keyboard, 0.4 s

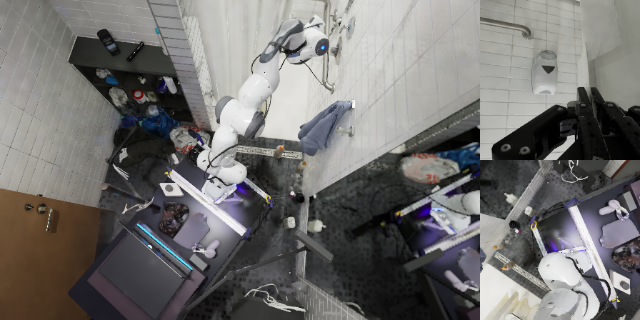R 270 1129 1019, -19 57 80, -97 -1 -23, 5. Camera 2084, 0 96 27, 100 0 0

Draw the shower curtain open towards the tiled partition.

> a46 f1 w14 q4 x5
